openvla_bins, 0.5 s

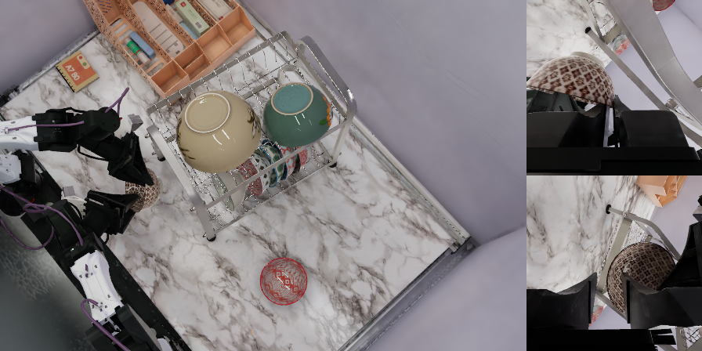R -328 69 1481, 29 -55 78, 21 -76 -61, 38. L -272 9 1417, 73 43 53, 69 -48 -54, 8. Camera 1592, 0 -25 -97

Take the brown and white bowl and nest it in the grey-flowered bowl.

128 128 128 128 127 128 0 128 128 127 129 129 129 0
